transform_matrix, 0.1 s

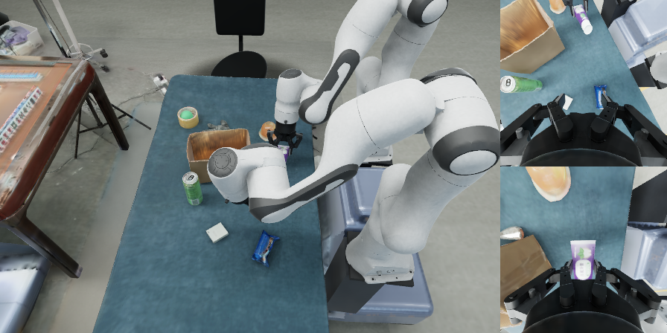R 316 -111 103, -1 18 -98, -100 4 1, 42. L 422 213 222, -11 -29 -95, -93 37 -1, 75. Camera 344 744 1101, 7 -60 -79, -99 -12 0
right matrix: -0.040 -0.999 -0.007 0.316 -0.984 0.038 0.175 -0.111 -0.175 0.014 -0.985 0.103; gripper: 0.042
left matrix: -0.352 -0.930 -0.106 0.422 -0.884 0.368 -0.288 0.213 0.307 -0.008 -0.952 0.222; gripper: 0.075

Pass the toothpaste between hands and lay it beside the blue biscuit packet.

right matrix: 0.015 -1.000 -0.017 0.315 -0.958 -0.019 0.286 -0.066 -0.286 0.012 -0.958 0.129; gripper: 0.002
left matrix: -0.237 -0.970 -0.060 0.396 -0.905 0.243 -0.350 0.184 0.354 -0.028 -0.935 0.240
